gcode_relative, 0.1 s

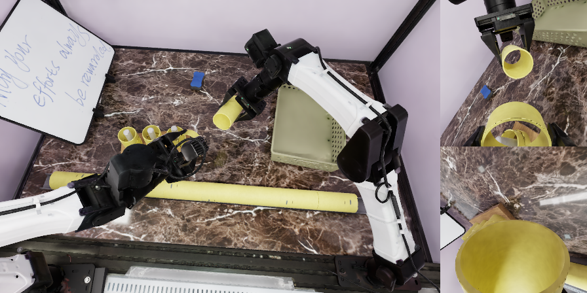R 411 -41 132, -10 62 -78, -57 -68 -46, 51. L 288 64 183, 74 -56 -36, -65 -50 -57, 52. Camera 0 5 724, 45 -3 -89, -2 -100 2

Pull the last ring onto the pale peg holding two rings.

T1 G91 G1 X-4.1 Y-9.1 Z3.8 A-0.4 B-1.0 C2.3 S11.3
T2 G91 G1 X2.6 Y1.6 Z-3.4 A1.2 B2.1 C-0.1 S11.6
